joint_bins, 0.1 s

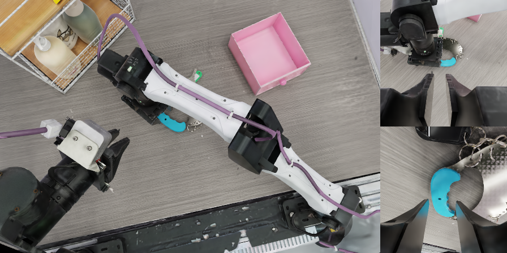R joints 46 152 144 -80 0 8, 326 44 32, 1 3 -100, 62 -78 -1, 42. L joints -32 51 51 -25 14 6, 237 116 271, 63 -67 -40, -73 -68 0, 16. Camera 141 5 764, 18 -4 -98, -22 -98 0

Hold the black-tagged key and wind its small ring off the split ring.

128 128 126 129 128 128 127 128 128 128 128 128 128 50
